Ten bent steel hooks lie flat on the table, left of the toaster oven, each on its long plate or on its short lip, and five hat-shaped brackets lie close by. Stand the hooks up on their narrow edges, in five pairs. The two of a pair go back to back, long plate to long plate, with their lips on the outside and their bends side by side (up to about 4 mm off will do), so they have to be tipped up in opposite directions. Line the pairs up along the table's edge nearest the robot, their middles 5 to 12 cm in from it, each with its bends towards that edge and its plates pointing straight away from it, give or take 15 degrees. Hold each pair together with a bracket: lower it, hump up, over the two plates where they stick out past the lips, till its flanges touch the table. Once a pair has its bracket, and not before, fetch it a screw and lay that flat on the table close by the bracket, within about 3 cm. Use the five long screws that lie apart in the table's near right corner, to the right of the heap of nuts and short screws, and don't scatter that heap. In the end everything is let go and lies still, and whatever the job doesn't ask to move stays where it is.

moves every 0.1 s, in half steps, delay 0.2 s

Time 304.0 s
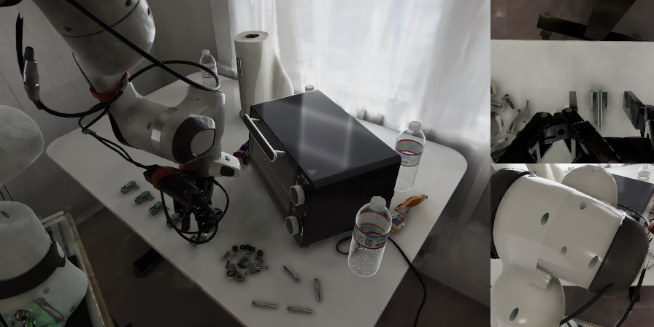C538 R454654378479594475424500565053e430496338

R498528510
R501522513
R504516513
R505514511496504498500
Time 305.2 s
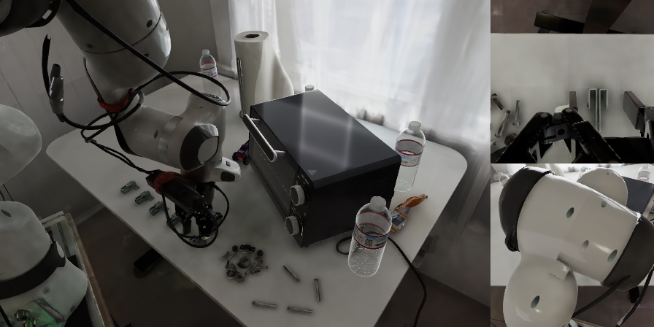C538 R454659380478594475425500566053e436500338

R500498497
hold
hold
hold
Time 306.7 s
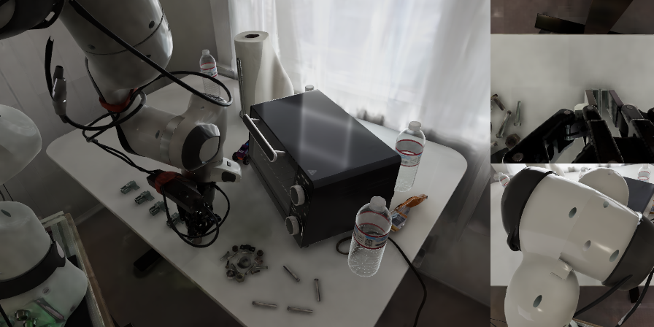C538 R455658379478594474425501566019e436500338

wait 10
R499502501
R500502503
R500502503
R500502503
R500502503
R500502503
R500502503
R500502503
R500502503
R500502503
R500502503
R500502503
R500502503
R500502503
R500502503
R500502503501500499527
R500502503501500499527
R500502503500500500527
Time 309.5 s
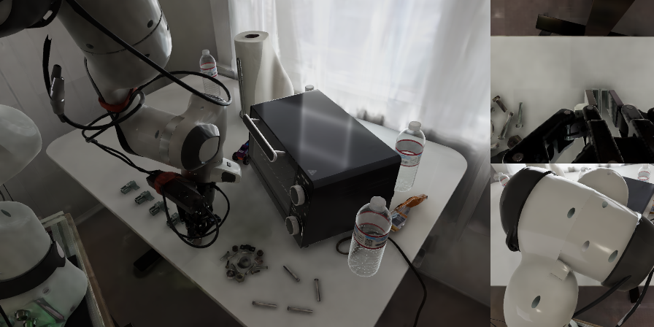C538 R454658379478594474425500566019e436500338

R499502501500500500519
R497502500500500500511
hold
hold
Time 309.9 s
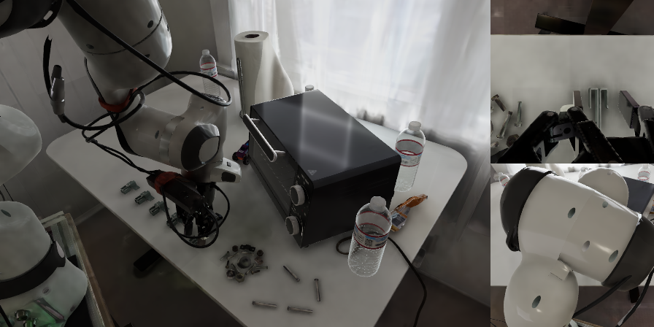C538 R454659379478594475425500566045e436500338

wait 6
R503498500
R503494500
R503486500
R503478500
R504460510503500497500
R505446517506500494500
R509442538510498488500
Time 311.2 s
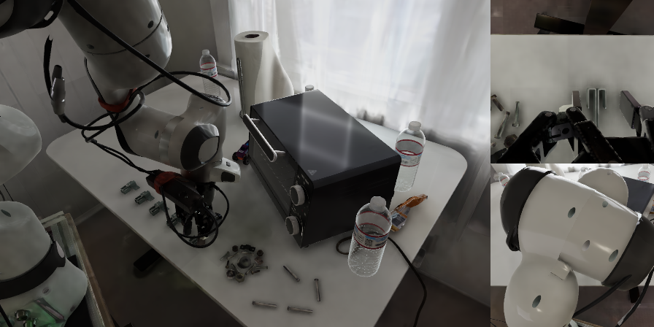C538 R454658380478594475425500566046e435499338

R511446553516498482500
R511454558516496479500
R511472564519496476500
R514488567520496478500
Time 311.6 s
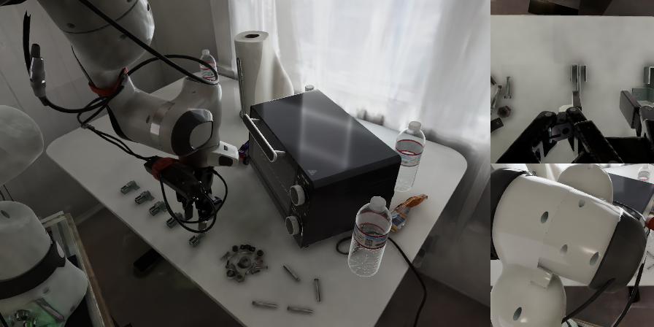C538 R455652389483597482425498566046e429495340

R511500567520500478500
R510506560516502482500
R507514551513502485500
R506520541510502490500
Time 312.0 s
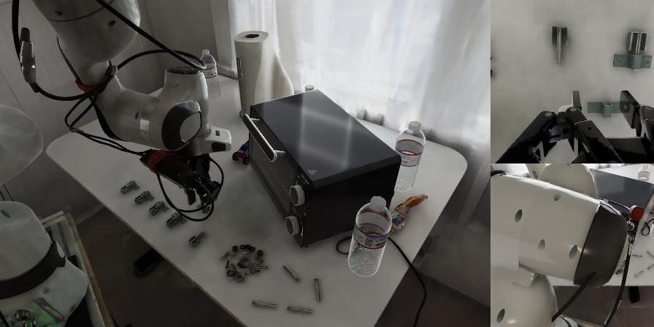C538 R457650401495600494423500563046e426494343

R506524536509504492500
R508522528507504496500
R509518521504506499500
R510516516
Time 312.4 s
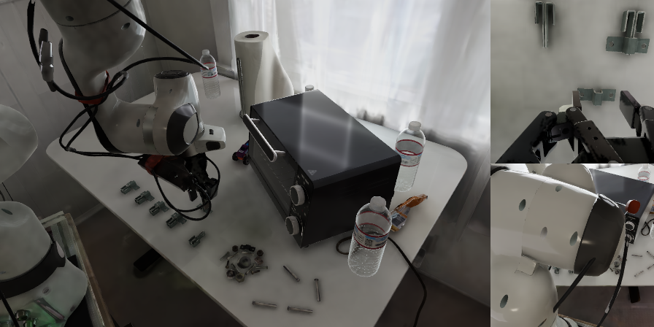C538 R457653405501600499422501562046e429495346

R511516512
R510520510
R510520510
R508520509
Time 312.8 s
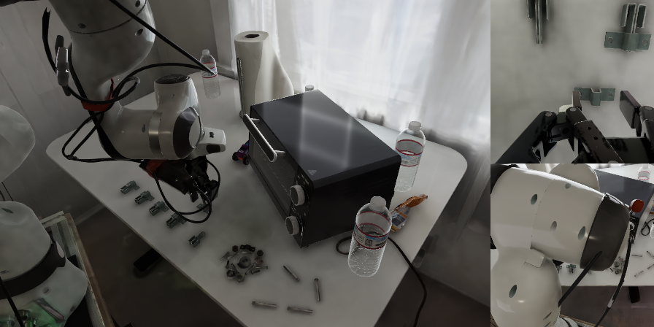C538 R457655406500600500422500563046e431497347

R507520510
R508514509
R510510510
R510504510
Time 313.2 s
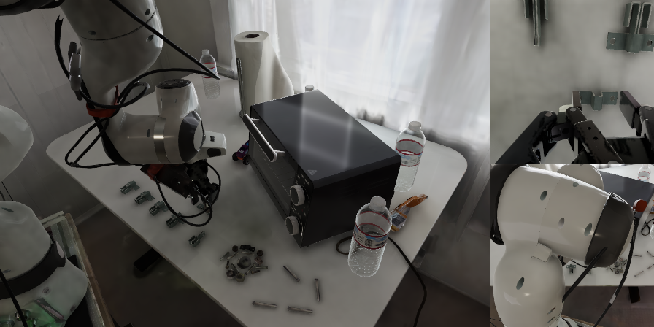C538 R457657406500600500422500563046e434499347

R511502509
R510502507
R508502506
R507502504
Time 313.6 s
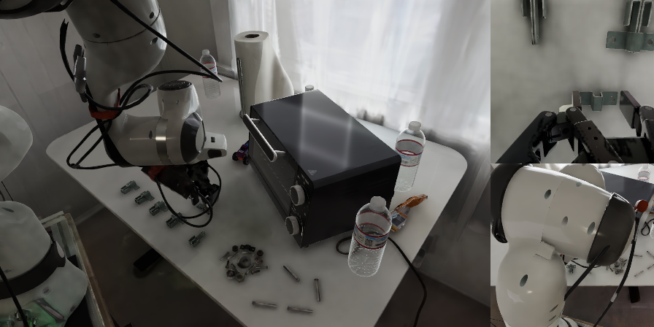C538 R457658406500600500422500563046e435499347

R506502503
hold
hold
R500502497
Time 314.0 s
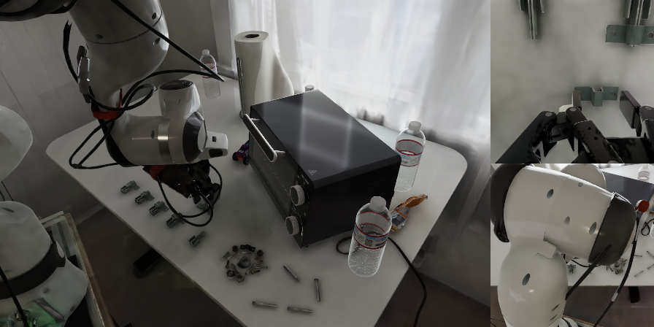C538 R458658407500600501424500565046e436500347

R500502494
R500500494
hold
hold
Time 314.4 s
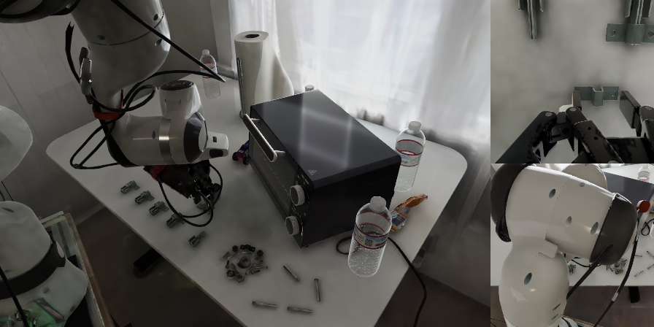C538 R458658407500600501424500565046e436500347

hold
hold
R500498500499498499460
R500498500499498499460
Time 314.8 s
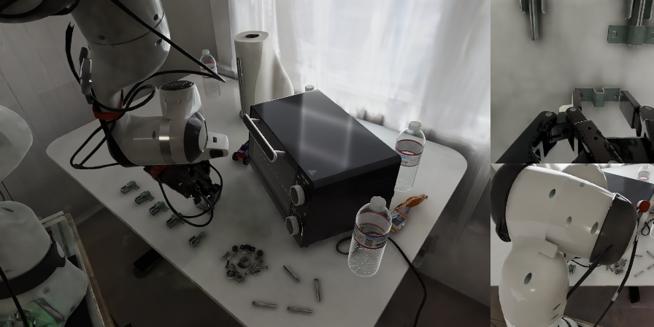C538 R458658407500600500424500565046e436500347

R500498500499500499460
R500498500500500500466
R501498499501500499475
R501498499501500499484
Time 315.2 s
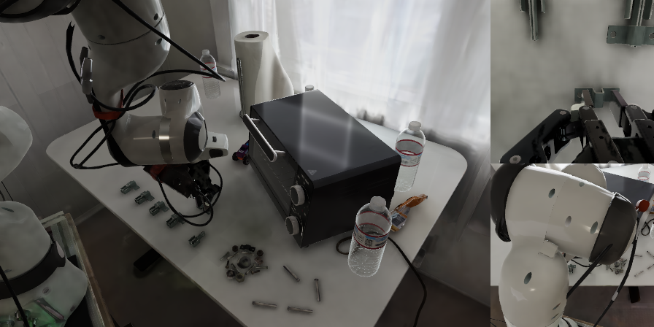C538 R458658407500600500423500564021e436500348

R501498499501500499490
R501498499500500500490
R501498499500500500490
hold
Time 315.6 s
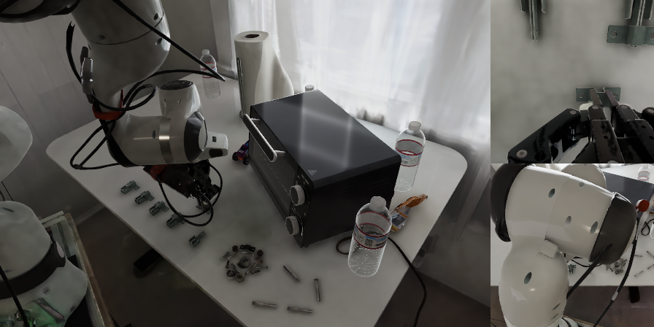C538 R458658407501600500423501564011e436500348

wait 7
R497496500
R497490500
R497470491
R498452483
R497446450499498499490
R498446419
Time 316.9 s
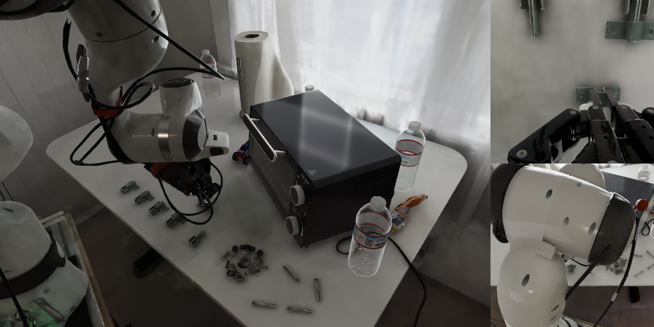C538 R458656408500600501424500565011e434499347

R497456412
R495476411497498497490
R498492419
R496502432
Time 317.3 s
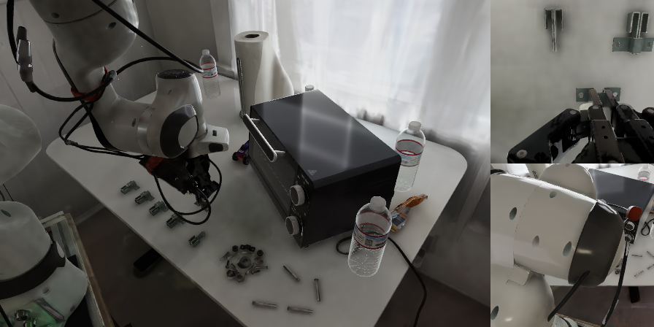C538 R459649400499600500425499566011e424493344

R497504448
R498504463
R502506476
R503508483504496496490
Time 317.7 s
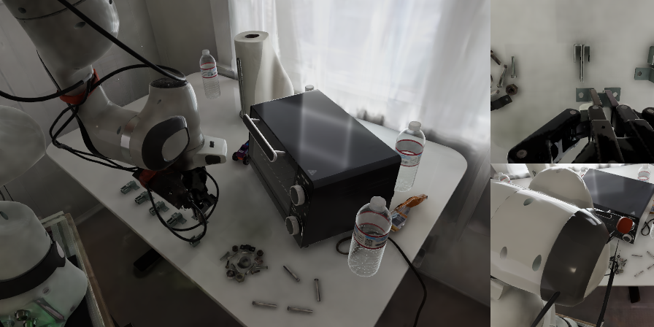C538 R458650389500600498426501567011e419490343

R505510487504496496490
R500512494e522510482
R497512500e526510481
R496510510506500500490
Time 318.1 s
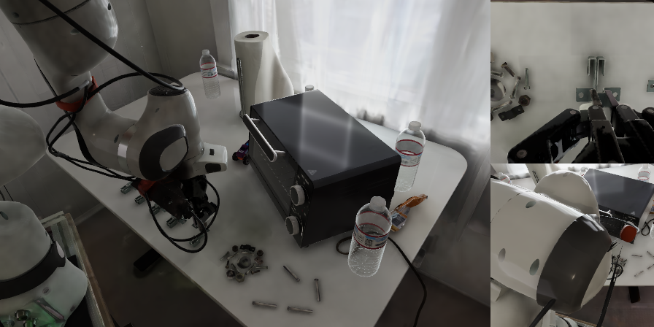C538 R459651383501600497425502566011e419490342

R495510515507500502490
R497510520507500502490
R498508521507500502490
R501506524507500502490
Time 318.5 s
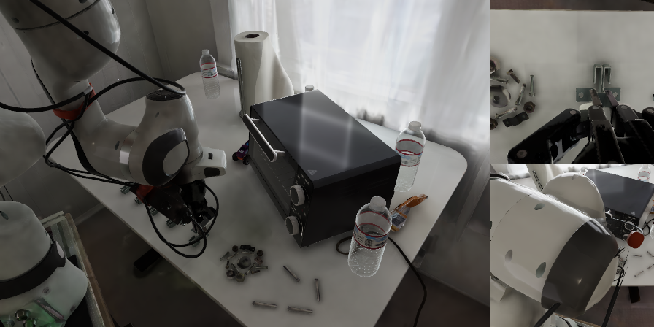C538 R459652381501600497425503566011e420491340

R504504524508500500490
R504504524507500499490
R502504523507500499490
R502504520
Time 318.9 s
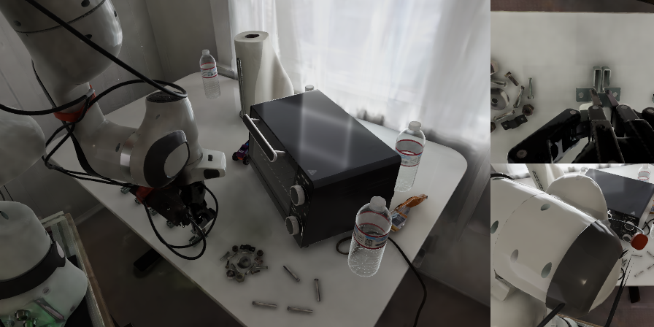C538 R458652381501600497425502566011e421491340

R501502516
R501502507
hold
hold
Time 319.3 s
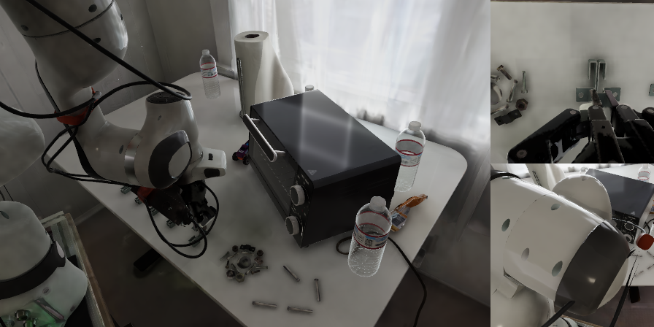C538 R459653384501600500425501566011e423492339

hold
hold
hold
R500502497
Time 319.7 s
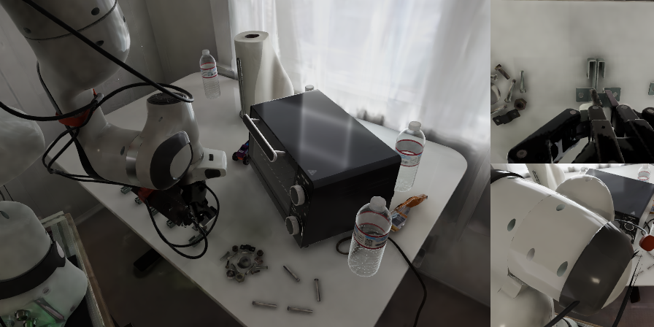C538 R459653384501600501425500566011e424492339

R500506494499502499490
R502506496
R501504499
hold
hold
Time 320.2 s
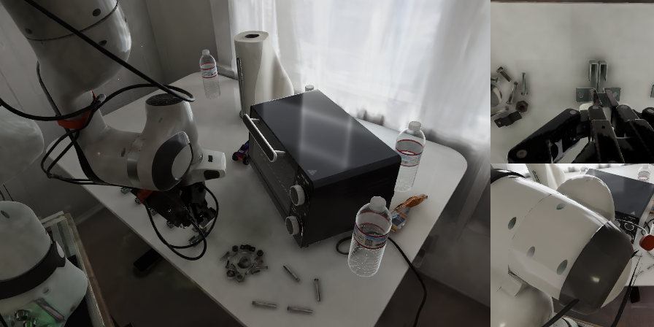C538 R459654383502600500425501566011e424493339

hold
R500506500
R500510500
R499510501
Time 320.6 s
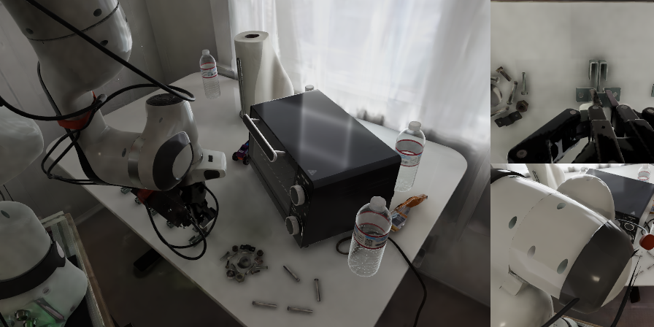C538 R459654383502600500425501566011e425493339

R499506501
R500504503
hold
R501504501
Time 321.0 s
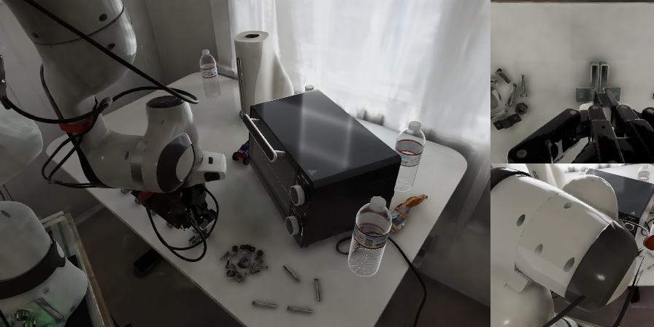C538 R459655383502600500425501566011e426493339

R500506500
R499508501
R499508501
R500506503
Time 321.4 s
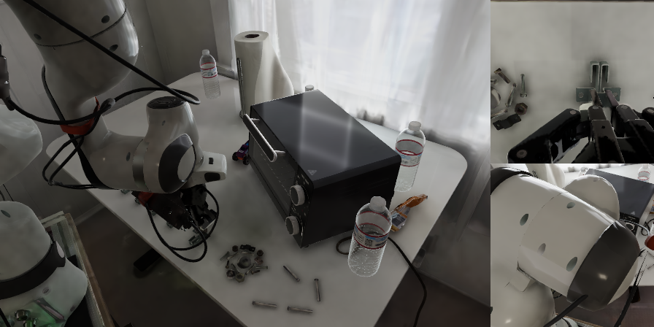C538 R459655383502600500425501566011e427494339

R501504501
hold
hold
hold
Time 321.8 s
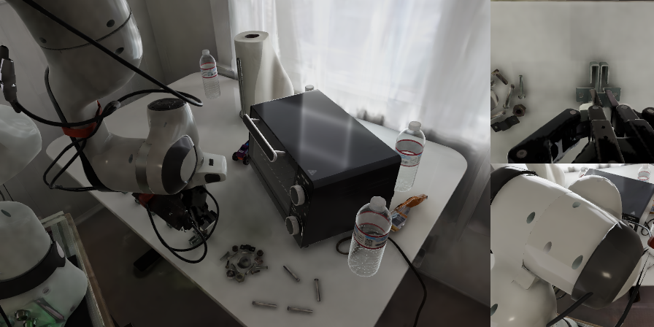C538 R459656384501600500425501566011e428495338

R500504500
R500506500
R499508499
R500510500
R500510500
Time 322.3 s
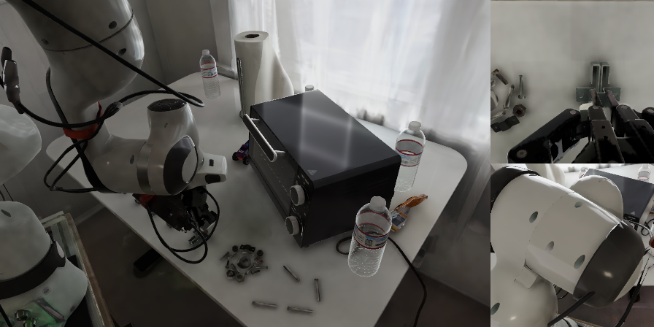C538 R459657384502600500425501566011e429495338

R500510500
R499508501
R500504500
R501502501
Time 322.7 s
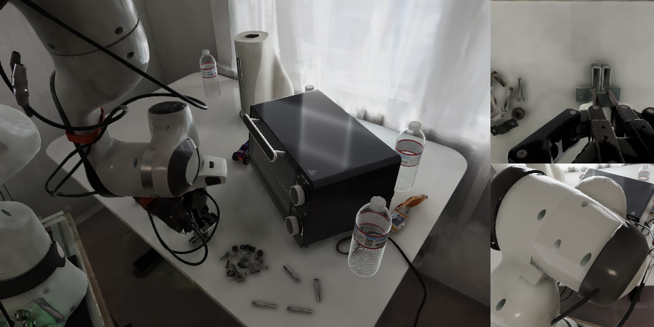C538 R459658383502600500425501566011e430496338

hold
hold
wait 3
R499500499499500501516
R499500499499500501516
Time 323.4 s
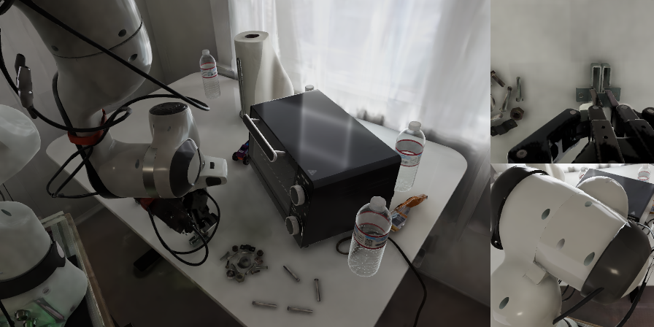C538 R459658384501600500425501566011e431496338

R499500499499500501516
R499500499499500501508
hold
hold
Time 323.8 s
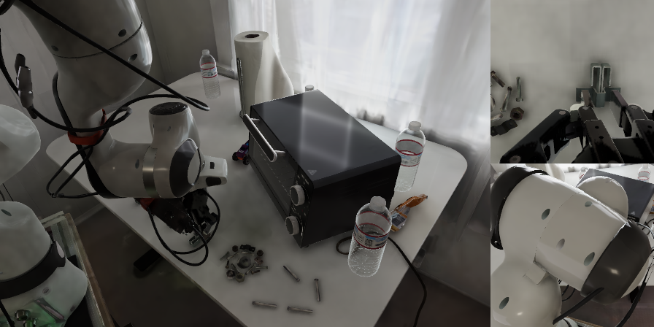C538 R459658384501600500425501567026e431496338

hold
hold
hold
hold
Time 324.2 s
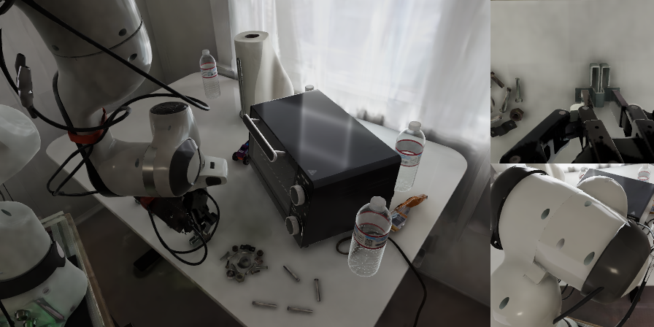C538 R459658384501600500426501567026e431496338

hold
R500498497
R500494497
R500486497
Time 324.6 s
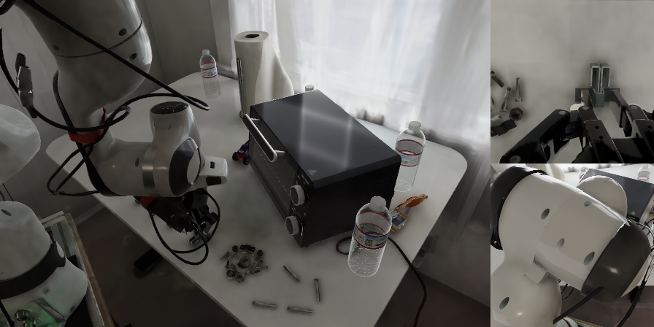C538 R459658384501600500425501566026e431496338

R500478497
R505464487500504500500
R509452478499506499500
R529448453497516500500
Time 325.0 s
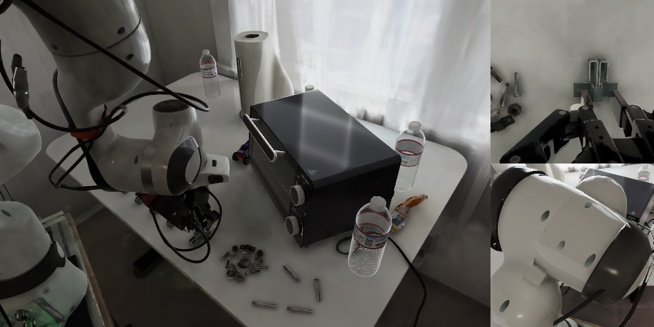C538 R459657385499600501426499567026e429496337

R544450430496524501500
R544462428493524501500
R550474422494526503500
R554482426494530506500e485498470
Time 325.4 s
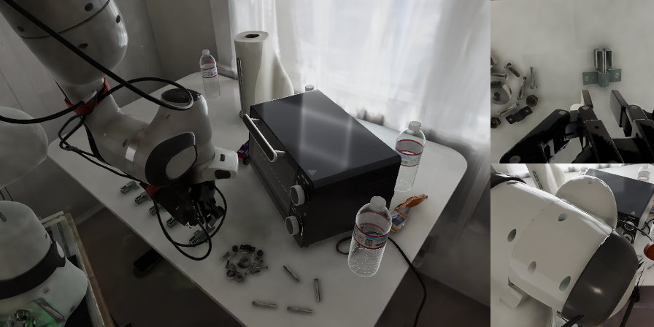C538 R464650382497600503432496573026e422492336

R558486434497532506500
R571486435497534506500
R575488442500536508500
R572490448500536508500
